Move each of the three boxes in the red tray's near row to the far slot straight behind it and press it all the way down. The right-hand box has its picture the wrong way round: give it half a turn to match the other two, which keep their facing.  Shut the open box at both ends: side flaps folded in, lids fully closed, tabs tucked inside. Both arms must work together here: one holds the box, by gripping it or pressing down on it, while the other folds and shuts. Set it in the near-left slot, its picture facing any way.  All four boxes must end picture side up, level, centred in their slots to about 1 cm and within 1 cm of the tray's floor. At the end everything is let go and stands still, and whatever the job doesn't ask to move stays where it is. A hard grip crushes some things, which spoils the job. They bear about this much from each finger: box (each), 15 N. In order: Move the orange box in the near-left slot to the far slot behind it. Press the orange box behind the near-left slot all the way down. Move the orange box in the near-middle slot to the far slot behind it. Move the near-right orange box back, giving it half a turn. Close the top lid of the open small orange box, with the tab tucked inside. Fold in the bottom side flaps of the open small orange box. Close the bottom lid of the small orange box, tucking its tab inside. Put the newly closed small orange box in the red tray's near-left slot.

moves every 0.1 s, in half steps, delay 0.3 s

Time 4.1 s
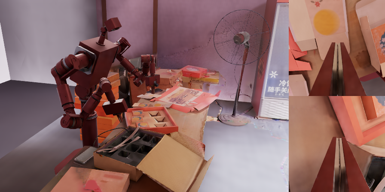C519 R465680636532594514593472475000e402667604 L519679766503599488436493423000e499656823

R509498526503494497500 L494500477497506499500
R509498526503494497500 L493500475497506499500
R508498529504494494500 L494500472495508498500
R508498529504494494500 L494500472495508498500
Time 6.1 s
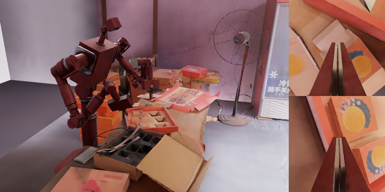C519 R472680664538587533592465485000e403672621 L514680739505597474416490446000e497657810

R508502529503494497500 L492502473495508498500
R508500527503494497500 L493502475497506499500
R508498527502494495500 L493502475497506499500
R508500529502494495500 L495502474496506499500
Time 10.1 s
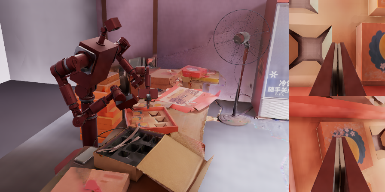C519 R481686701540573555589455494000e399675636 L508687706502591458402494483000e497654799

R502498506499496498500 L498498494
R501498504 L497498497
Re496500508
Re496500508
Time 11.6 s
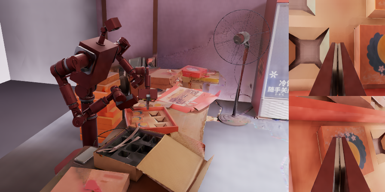C519 R481687702539572557589455496000e398675637 L507688705501591458402493483000e497654798

R497502499 L497502499
R496502499 L496502499
R496502499 L496502499
R497504499 L496504499
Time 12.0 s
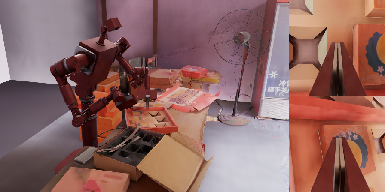C519 R480687702539572557589455496000e398675637 L507689705501591458402493484000e497655798

R497502499 L495504498
R496502499 L497502497e508496504
R496504499 L497502499e508496504
R497504499 L498502501
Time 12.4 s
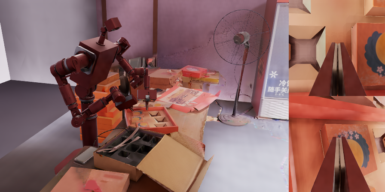C519 R479688702540572557589455496000e397675637 L506689704501591458402493483000e496655799

R497502499 L496504499
R496502499 L495504498
R496502499 L496502499
R497502499 L497502499
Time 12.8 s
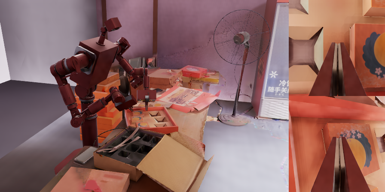C519 R479688702540572556589455496000e396676637 L505690704501591458402493484000e497655799

R497504499 L497504499
R496504499 L496504499
R496502499 L496502499
R496502499 L496502499
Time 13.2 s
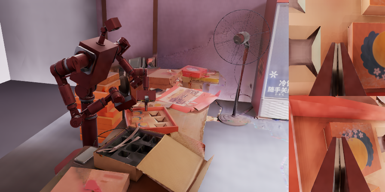C519 R478689702540572556589455496000e395676636 L504690704501591457402493484000e496655799

R496504499 L497504499
R497504499 L497504497
R497502499 L495502498
R496502499 L496502499
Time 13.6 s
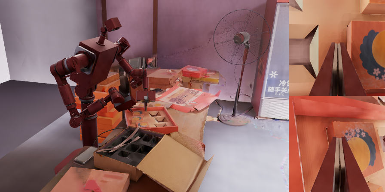C519 R477689701540572556589455496000e394676636 L504691704501591458402493484000e496656799

R496502499 L497504499
R497502499 L497504499
R498504501
R498504501 L498504501e506496504
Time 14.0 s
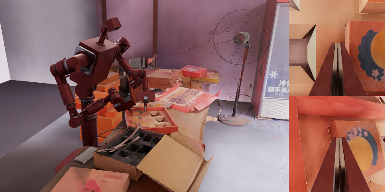C519 R477690701540572556589455496000e393676636 L503692704501591458402493484000e495656799

R499504498 L498504501e506496506
R499506498 L500504500
R498506501e489502506 L499504498
R498506501 L500506500
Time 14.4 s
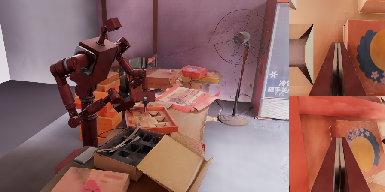C519 R476690701540572556589454496000e392676636 L502693703501591458402493483000e495656799

R500504500 L500506500
R500504500 L500504500
L500502500
R500504500 L497504499
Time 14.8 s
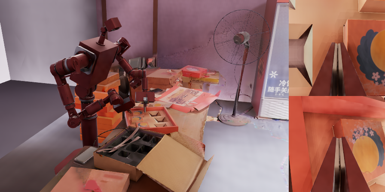C519 R476692701539572557589454496000e391676636 L502693703501590457402493484000e495656800

R500504500 L497506499
R500504500 L500506500
R500506500 L500504500
R500506500 L500504500
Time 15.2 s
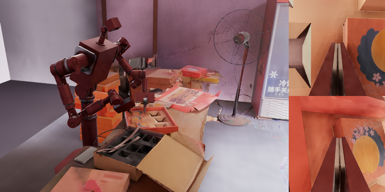C519 R476692701540572557589454496000e391676636 L502694703501590457402493483000e495656800

R500504500 L498504501
R502504499 L498506501
R502506499 L499506498
R502504499 L497504499
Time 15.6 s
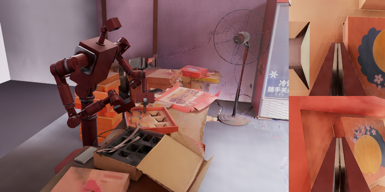C519 R476693702540572557589454496000e390676636 L502695703501590457402493483000e495656800

R502504499
R503504501 L496502499
L497502499
R503500501 L497502499
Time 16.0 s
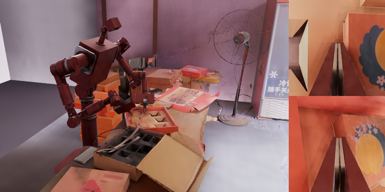C519 R477694701540572557589454496000e390676636 L502696703501591457402493483000e494657800

R504500501 L496500499
R504500499 L496500499
R504500499 L496500499
R503500501 L497500499
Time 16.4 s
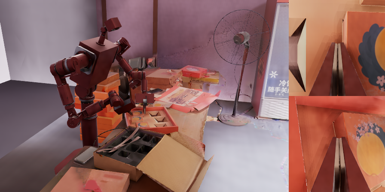C519 R477695701539572557589455496000e390676636 L501696703501591458402493483000e494657800

L497500499
R502500499
L497500499
R503500501 L497500499
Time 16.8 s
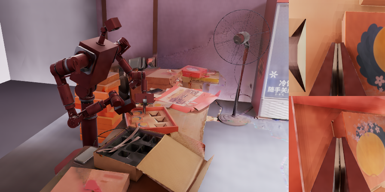C519 R478695702539573557589455496000e391676636 L501696703502591458402494483000e494657800

L496502499
R502498499 L496502499
R504498499
R500500500 L500500500
R500500500
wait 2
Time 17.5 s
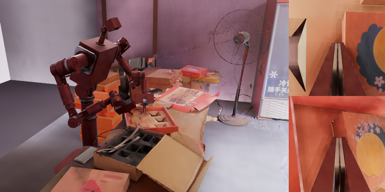C519 R478695702539573557589455496000e391676636 L501696703502591458402494483000e494657800

L497500499
R502498499 L496498499
R503482501 L496482499
R502466499 L497468499
R504458499 L499460498
R504456501 L499456498
R516468503 L509468501
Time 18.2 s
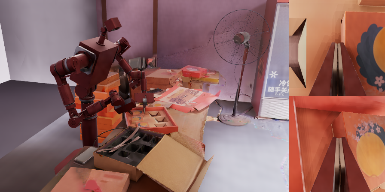C519 R477693702538573557590456497000e393676637 L501694704502591458402494483000e494657800

R525480504497500499500 L520482503496500499500
R526484501 L523488505
R527490503497500499500 L522492503
R529498504496500499500 L525498504496500501500
